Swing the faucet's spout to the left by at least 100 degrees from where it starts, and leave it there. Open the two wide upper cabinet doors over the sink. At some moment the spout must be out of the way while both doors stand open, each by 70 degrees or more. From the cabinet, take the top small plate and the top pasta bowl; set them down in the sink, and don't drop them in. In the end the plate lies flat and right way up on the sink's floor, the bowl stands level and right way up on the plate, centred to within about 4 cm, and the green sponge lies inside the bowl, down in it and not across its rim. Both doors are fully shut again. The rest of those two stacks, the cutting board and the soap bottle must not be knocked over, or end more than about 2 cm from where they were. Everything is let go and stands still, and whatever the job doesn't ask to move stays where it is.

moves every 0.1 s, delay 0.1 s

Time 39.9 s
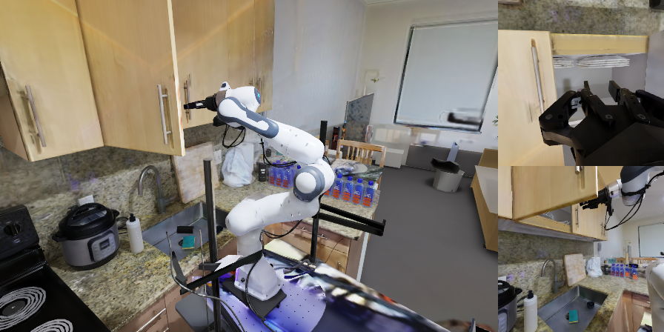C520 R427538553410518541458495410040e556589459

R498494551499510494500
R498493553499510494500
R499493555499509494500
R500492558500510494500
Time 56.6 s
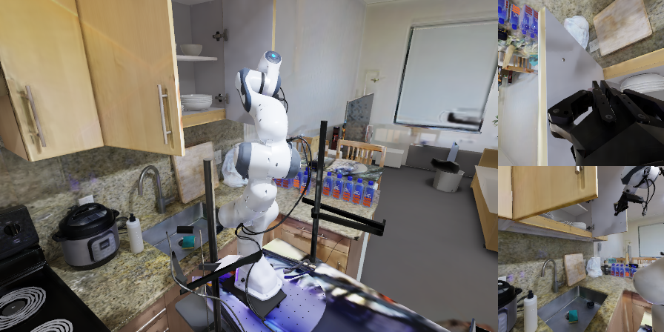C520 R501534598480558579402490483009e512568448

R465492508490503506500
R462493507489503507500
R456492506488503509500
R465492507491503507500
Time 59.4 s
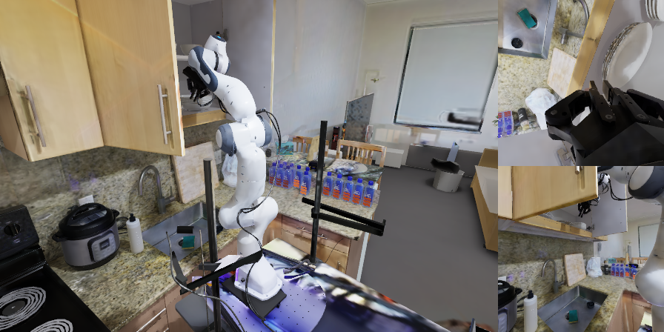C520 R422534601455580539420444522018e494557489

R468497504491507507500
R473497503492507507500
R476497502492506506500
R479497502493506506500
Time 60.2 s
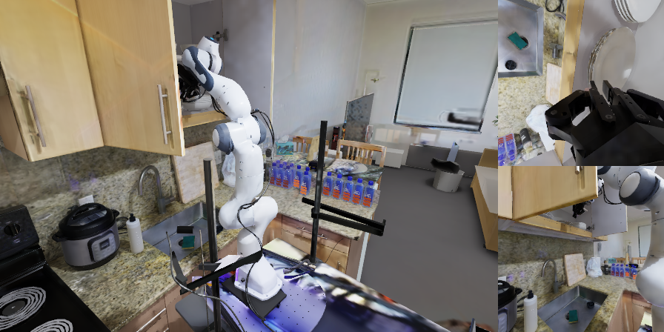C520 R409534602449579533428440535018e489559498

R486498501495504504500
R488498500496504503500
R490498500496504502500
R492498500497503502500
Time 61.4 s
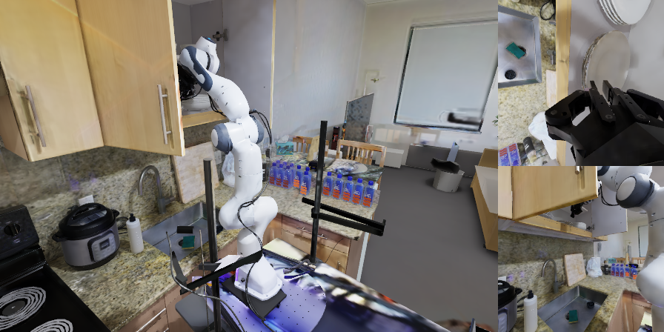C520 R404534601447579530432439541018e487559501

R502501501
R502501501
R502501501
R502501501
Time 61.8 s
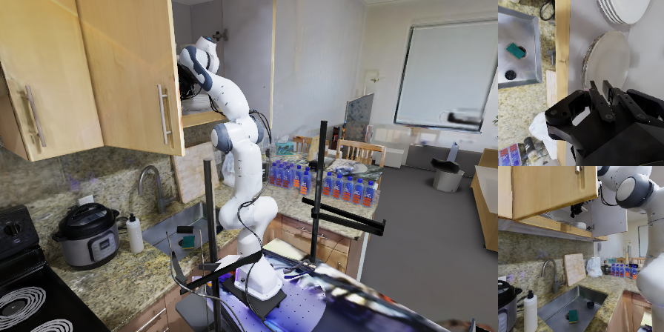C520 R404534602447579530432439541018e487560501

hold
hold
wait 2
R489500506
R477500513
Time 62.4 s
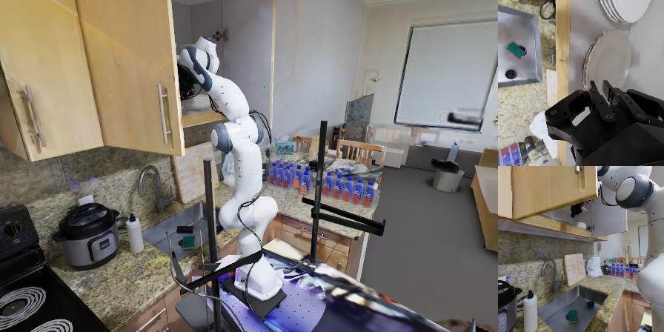C520 R405534602447579531432439541018e486560503

R471507517
R469513520
R477519516
R486519512
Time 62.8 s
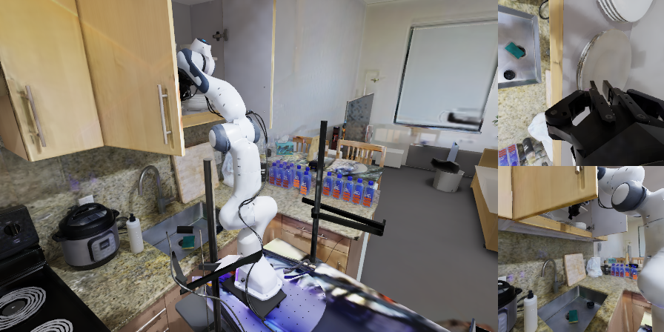C520 R397538606448580530431441541018e484561506

R493517506
R498517501
R500516497
R501515495
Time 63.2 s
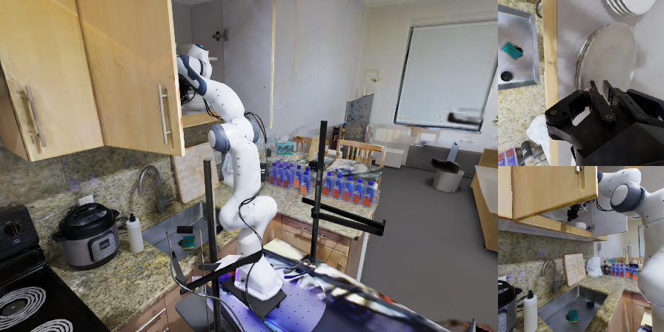C520 R395543609448580530432440543018e483561507

R504511492
R507509491
R510509489
R512509489
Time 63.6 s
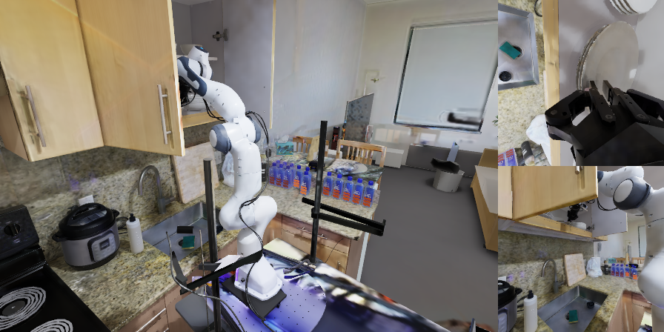C520 R395544608448579531433439542018e485560503

R513509490
R513509491
R512502491
R511494492
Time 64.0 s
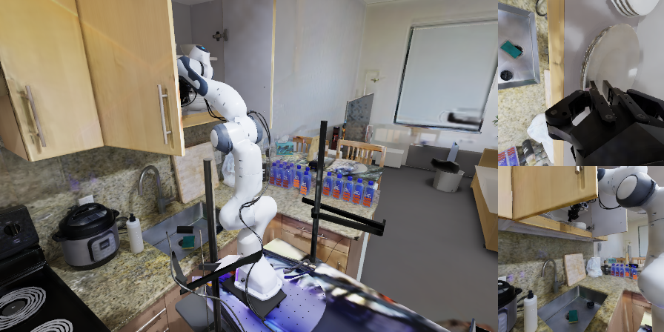C520 R397543606448579532433439542018e487559501

R513488491
R514481489
R516475488
R517471487500497501500
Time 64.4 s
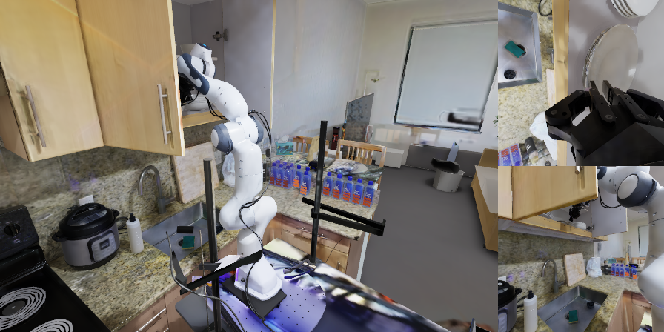C520 R402539604449580532432440542018e487559500

R512478490500497502500
R506486495500497502500
R500494499500497502500
R498498501499497502500
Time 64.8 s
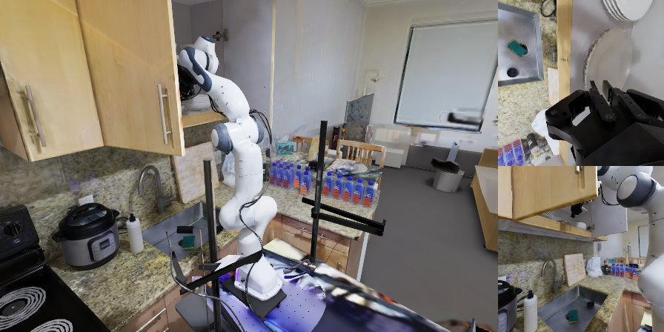C520 R405534601449580533432440542018e488559500

R498499501499497502500
R498498501499497502500
R499498501
hold
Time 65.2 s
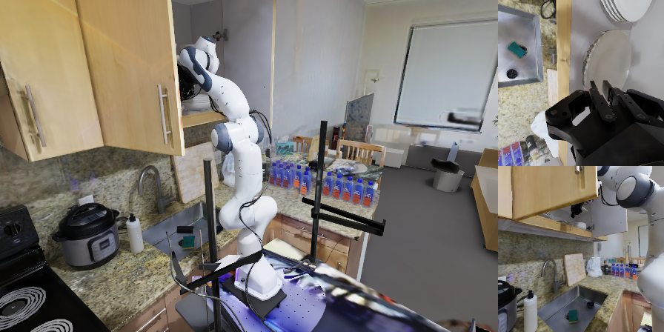C520 R405534602448579531432439541018e487559501

hold
hold
hold
hold
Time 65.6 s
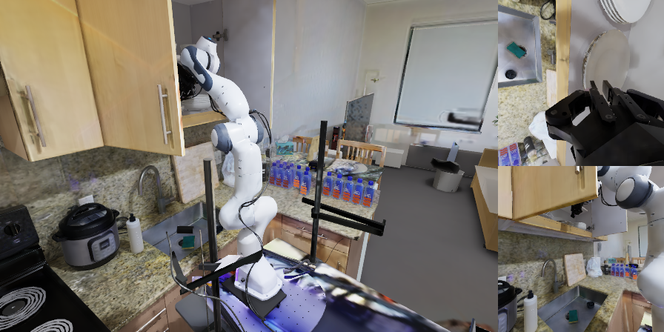C520 R405534602447579530432439541018e487560502

hold
hold
hold
R501512501499501497500
R500522501498501496500
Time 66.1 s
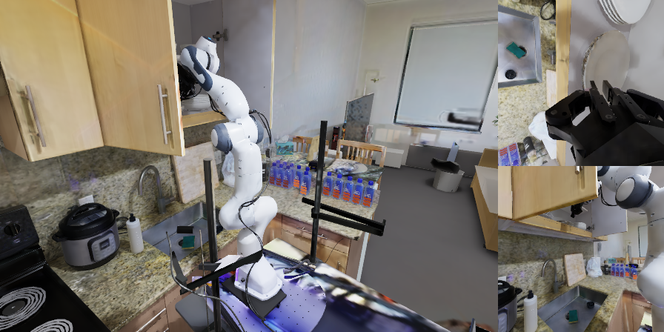C520 R405534602447579530432439541018e487560502

R501522502498501495500
R499524503499501496500
R498522504500501496500
R497521504501501497500
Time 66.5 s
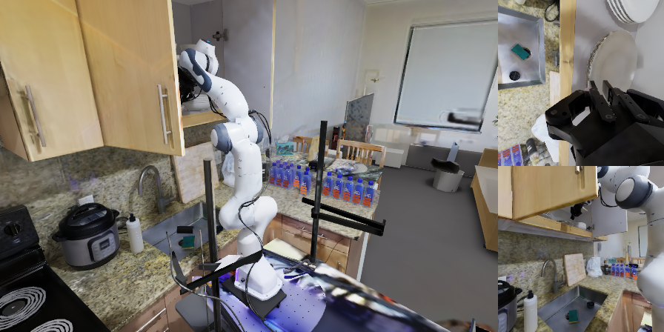C520 R404539602449581527430442542018e487560502

R496518505502502498500
R496515505502502498500
R497513504503502498500
R498509503503502499500
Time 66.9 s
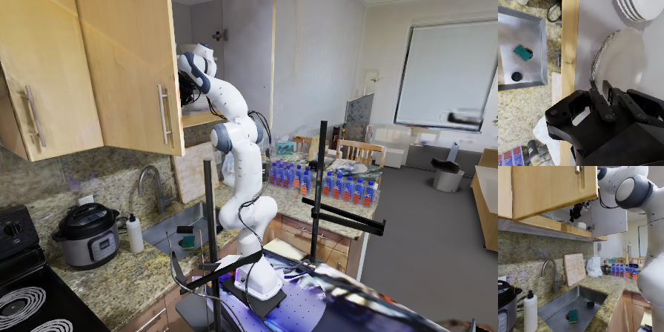C520 R402544604450583526429444543018e487560502

R497509503503502499500
R497509502503501499500
R497509502503501499500
R498507501503501499500
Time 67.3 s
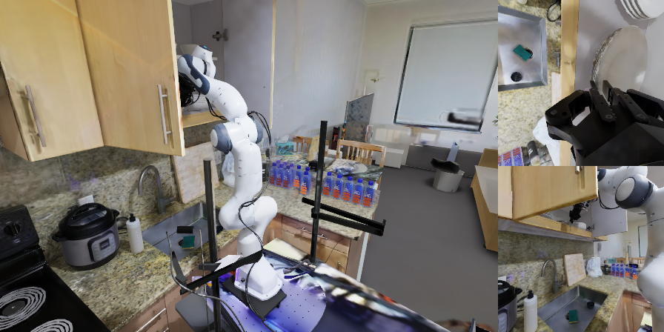C520 R401546605450583526429444543018e487560502

R500505500503502499500
R501504500503502499482
R501503499503502499482
R501502499503502499485
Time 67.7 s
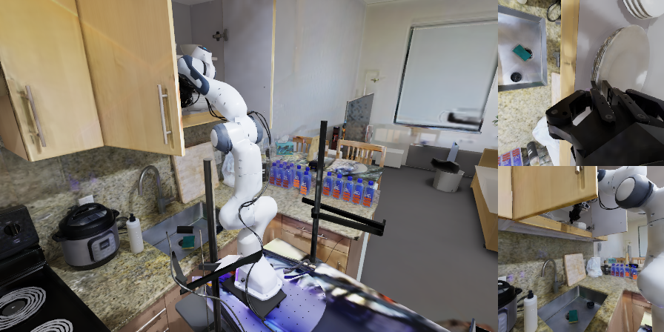C520 R400547605450583526429444543015e487560502

R501503499503502499486
R502503499503502499486
R502504500501501499486
R502504500
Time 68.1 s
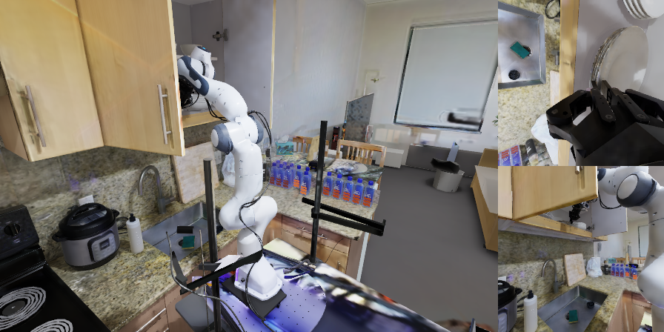C520 R400546604451582529429443542014e487559500

R503504501
R503504501
R502504501
R502504501
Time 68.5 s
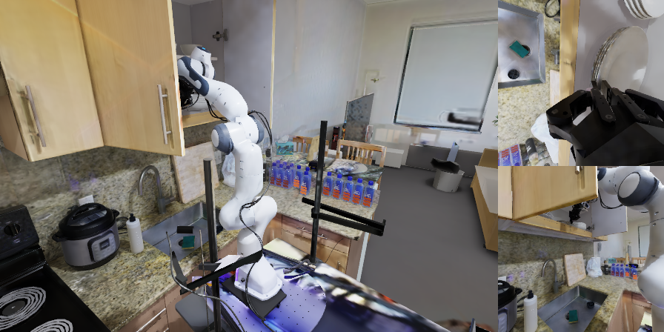C520 R400546604451582529429443542013e488559499

R501504501
R501503500
R500503500
R500503500
R500503500
R500503500
R500503500
R501498499503500506490
R502494498506500512490
R503490498510500518490
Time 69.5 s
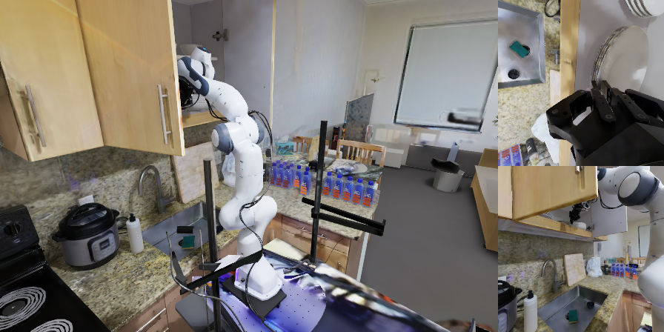C520 R400547605449580530431441542013e489559496

R505486496513500521490
R505483493514500523490
R505481491515500524489
R505479490516500524490
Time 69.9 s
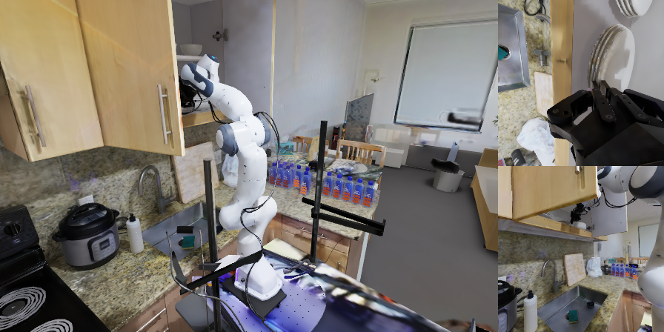C520 R401546606437569536442427536010e494557488

R506477489516500524491
R508474488517501524492
R510470487517501524493
R516466484516501522494
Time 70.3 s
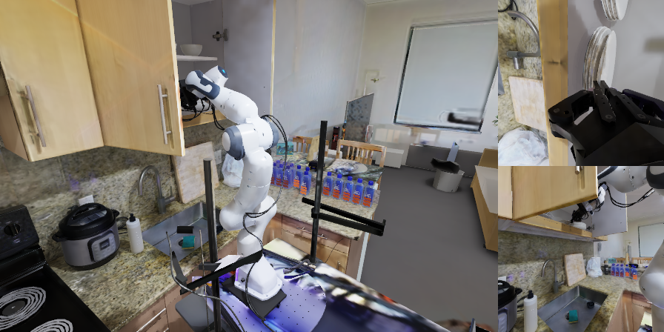C520 R402544605424549543459413527006e501558478

R522463481514501520495
R519466483511501515495
R514468486509501510495
R507469490508501508495
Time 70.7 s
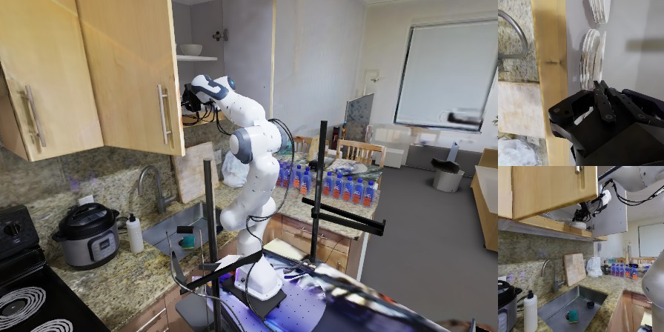C520 R406542603418535546471406520005e507559472

R502469494507501507495
R501469496507501506495
R501469497506502506495
R501472497505501505495
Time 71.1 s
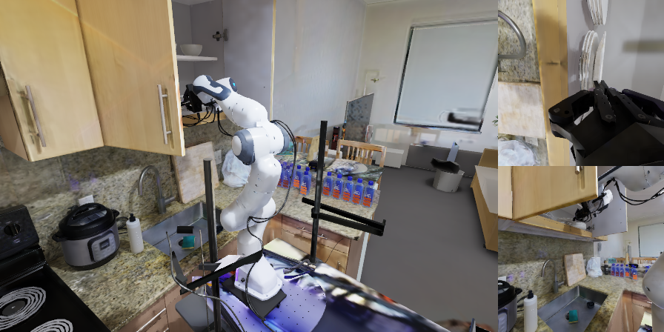C520 R407540601418532547474405518005e509559470

R500478497504501504495
R498486499502500502495
R497494501
R497499503
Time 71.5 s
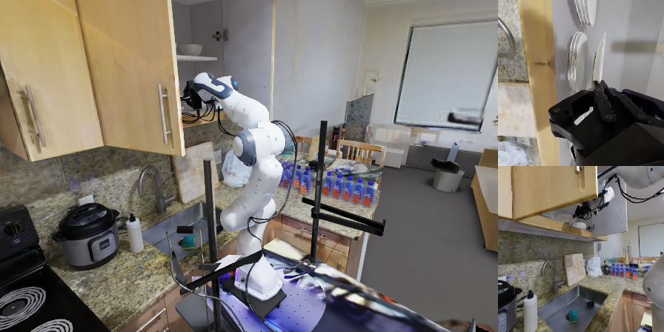C520 R408534600417526549478403514005e510560469

R498502504
R498502504
R499502504
R499501503
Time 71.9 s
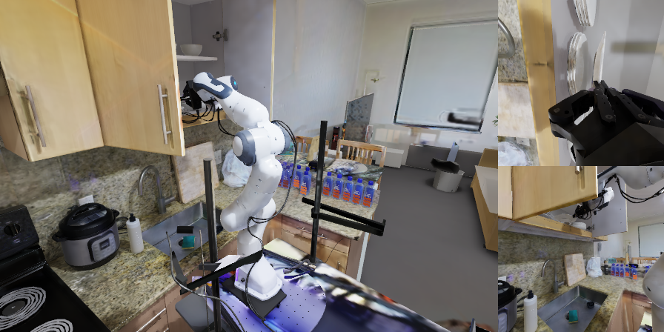C520 R408534600417526549478404514005e510560470

hold
hold
hold
R502500499
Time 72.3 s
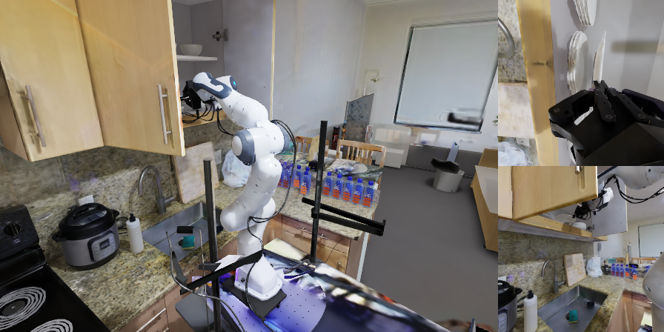C520 R407534601417526549478404514005e509560470

hold
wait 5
R510498487502495501495
R520496476503490502495
R530494466504486502495
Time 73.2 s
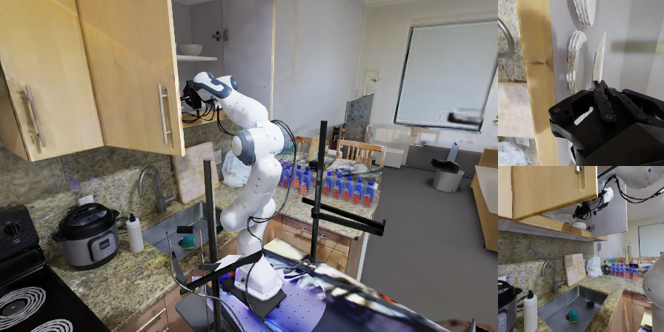C520 R408534600416526548478403513005e510560470

R529496468504488502495
R530502464504486502495
R528508461504484502495
R529512458504482502495
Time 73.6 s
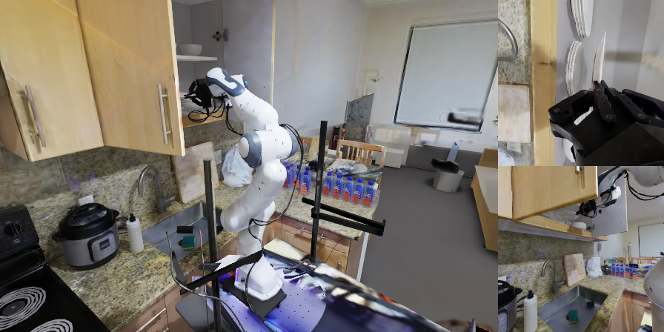C520 R417530593411523539478403507005e517562466

R522511467503486502495
R522515467503486502495
R522520465503484501495
R525525461503482501495
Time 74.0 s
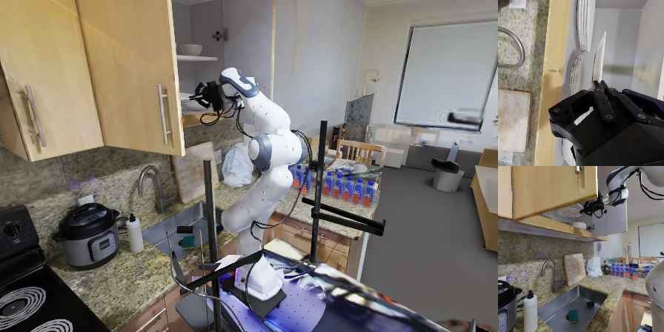C520 R425532584406521527478402500005e525565463

R520521470502486501495
R519525470503486501495
R518531469503485499495
R519537466503483498495
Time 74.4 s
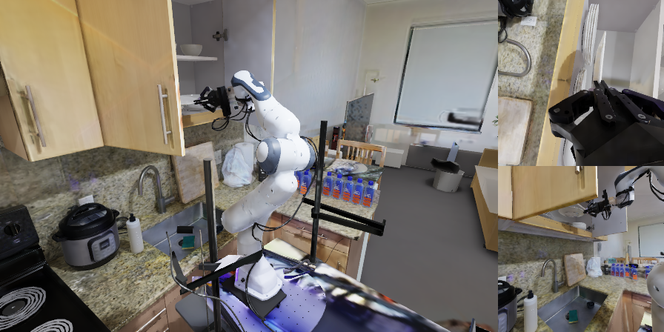C520 R432537576403520514479402494005e531569461

R516533473502486498495
R514537475502486498495
R512542475502486497495
R511549474503485496495
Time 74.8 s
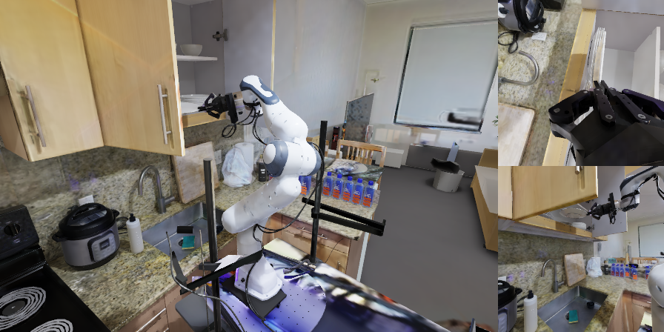C520 R437545569403522502478403488005e536572460

R508541479502488497495
R504543482502489496495
R501546484502489495495
R499553485502488494495
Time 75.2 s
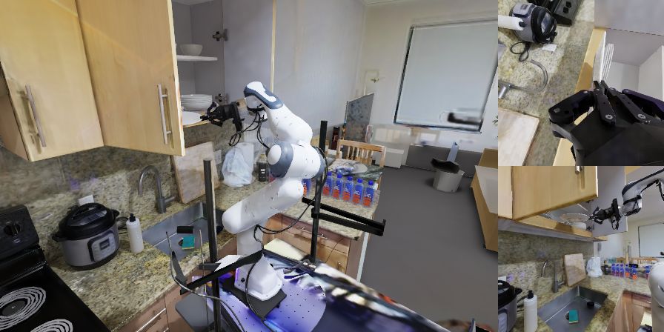C520 R440555565404527492475405483005e540574460

R498545488501490496495
R495546492500491496495
R492547494500492495495
R490552495500492493495
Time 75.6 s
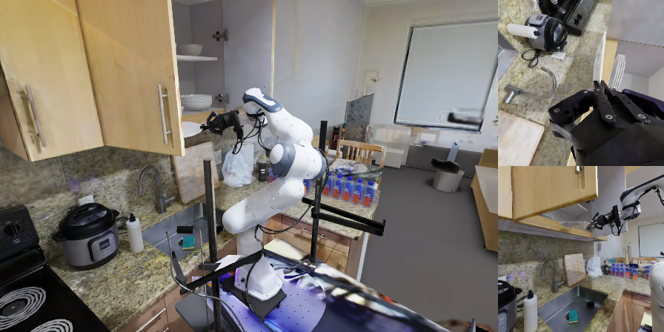C520 R439567562406532486472407479005e541574461

R491544496500493494495
R489545499500494494495
R487546501500494494495
R485551503501495493495
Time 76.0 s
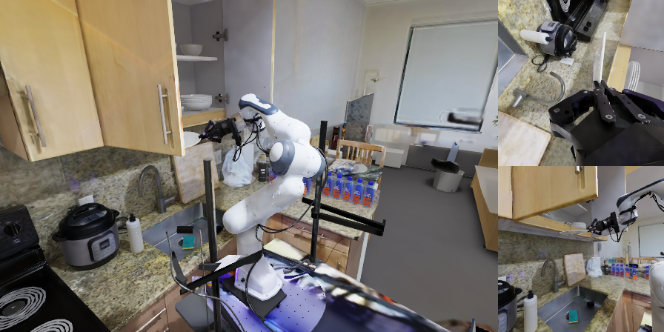C520 R437579562409537481467409476005e541573463

R486543503500496494495e495492514
R485544505501496494495e493491515
R484546507501497494495
R482551508501497493495
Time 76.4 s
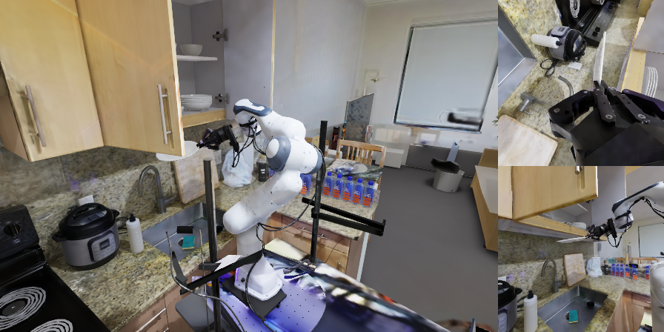C520 R433591563413543478463411474005e538570467

R484543506501497494495
R483544506501497494495
R483545507501497494495
R482549508501496493495
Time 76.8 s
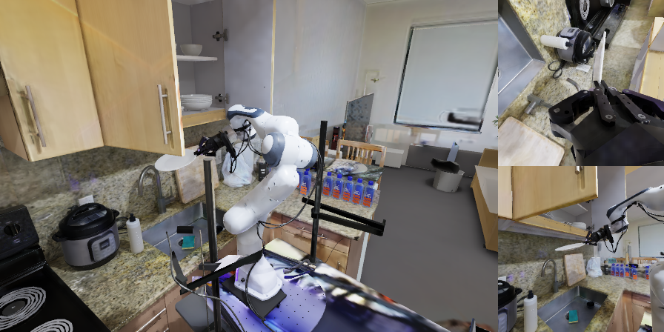C520 R428601565415548477459413472005e534567471

R485542506501497494495
R484544507501496494495
R483545508501496494495
R482548509501496493495
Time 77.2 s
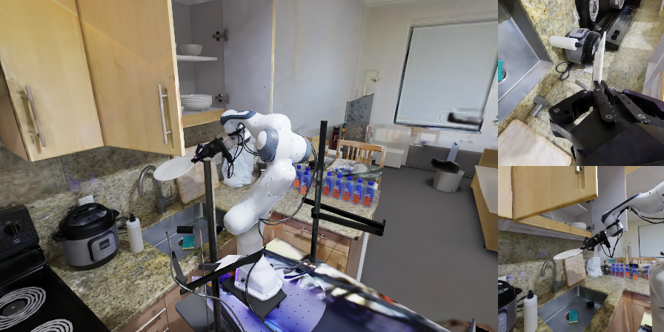C520 R424612568419553475454416471005e530564476

R485541507501497494495
R483541508501497494495
R482541509501497495495
R479544511501496495495
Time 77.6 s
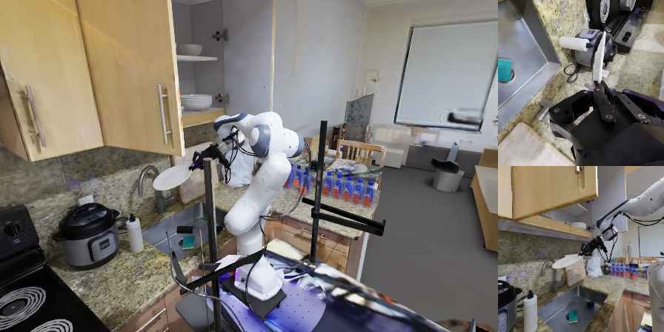C520 R419624571423558474450419468005e524562483

R482535509501497496495
R481537510501496496495
R481539511501496495495
R480543512501495495495
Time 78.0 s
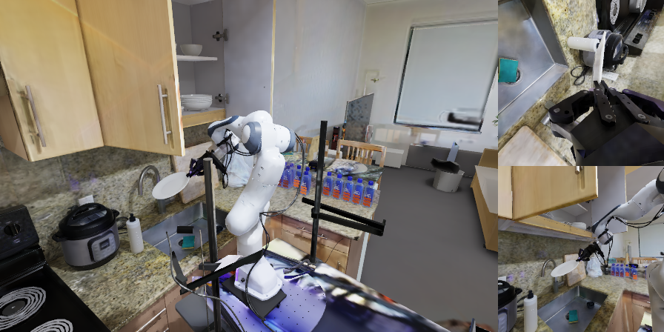C520 R415635573427562472447422466005e516560489

R483536510500496496495
R485539509500495496495
R487541509501494496495
R487546508501493496495
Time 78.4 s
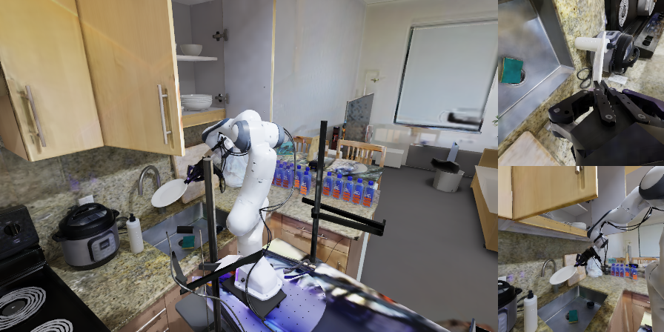C520 R410646576431565470445425464005e506558495

R490538505500493497495
R492540502499491497495
R494542500499490497495
R495545499499488497495
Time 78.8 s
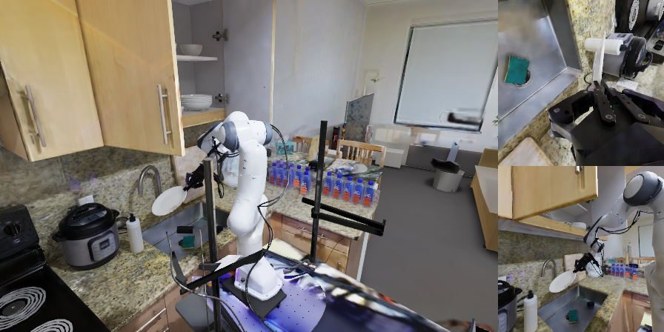C520 R408658578435568467445427460005e494559501

R497537499499490497495
R499539497498489497495
R501541496498488498495
R503545494498486498495
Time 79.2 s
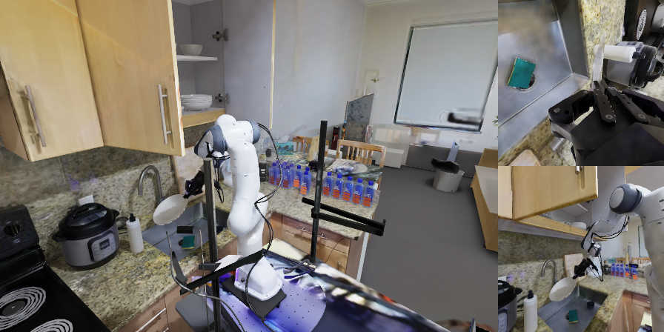C520 R407670578440570461446429455005e482562507

R504537495498489498495
R507539494498488498495
R508539493497487499495
R509542491497485499495
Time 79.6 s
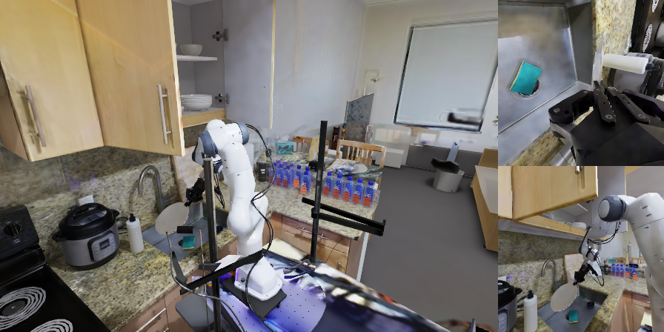C520 R408684577447571454450430449005e470567513

R508535492497488500495
R508537491497488499495
R509539490497487499495
R509540489496486499495
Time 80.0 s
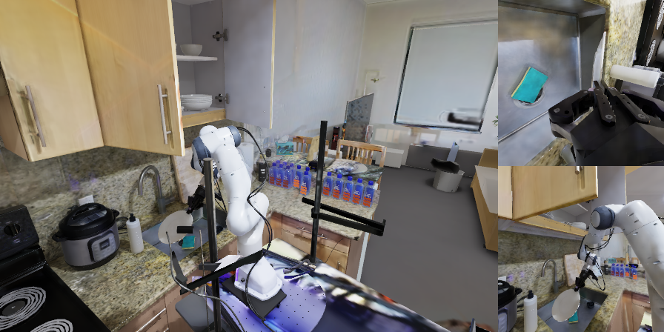C520 R410694576452571449455430444005e463573518

R509534490496488499495
R509531491496489499495
R508525492497491499495
R507520492497492500495
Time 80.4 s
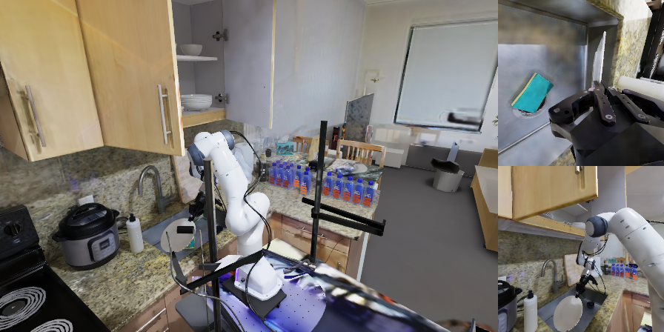C520 R412706575459571443460430441005e456580523

R507516492497493500495
R506512492497494500495
R506509492497495500495
R506507492497495500495e501505508
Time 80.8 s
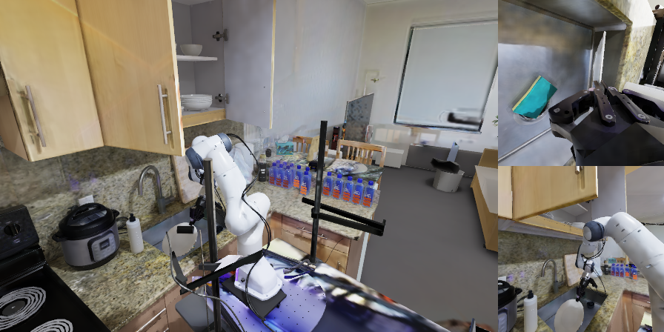C520 R413712574462572441463430439005e453584526

R506506492497495500495
R507506492497495499495
R509507492497495499495
R509505492498495498495
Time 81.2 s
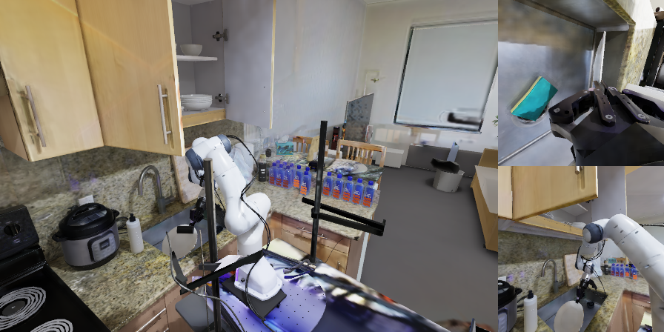C520 R412715574462571440465429439005e452586528

R509502491498496498495
R509499491498496498495
R508498492498497498495
R508497492498497498495
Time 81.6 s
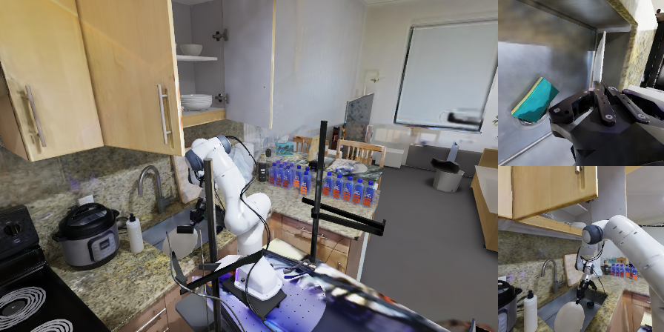C520 R412716574463571440465429439005e452587528

R509497492498497498495
R507497492498497499495
R505497493
R502497495
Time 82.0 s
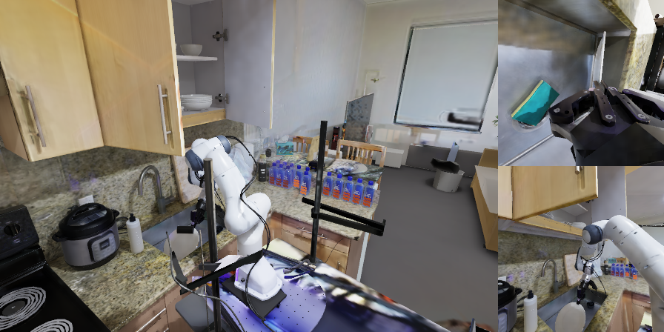C520 R414716573466571438466429438005e452587529

R501497497
R500497498
R500498499
R500498499
